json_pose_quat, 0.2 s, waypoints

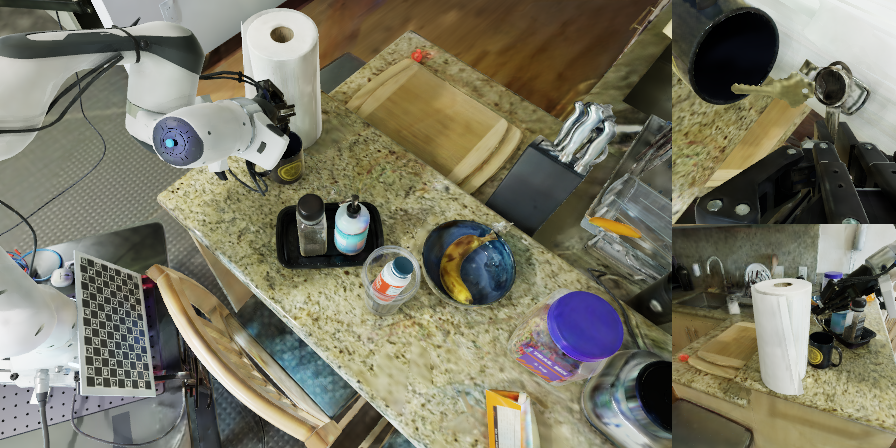R 553 239 187, 53 59 -61, -1 72 69, 10. Camera 460 -380 887, 15 44 -89, 96 -27 2
{"arm": {"position": [0.553, 0.239, 0.187], "rotation": [0.256, 0.100, 0.892, 0.359], "gripper": 0.010}}

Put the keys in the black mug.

{"arm": {"position": [0.554, 0.235, 0.151], "rotation": [0.256, 0.098, 0.894, 0.355], "gripper": 0.000}}
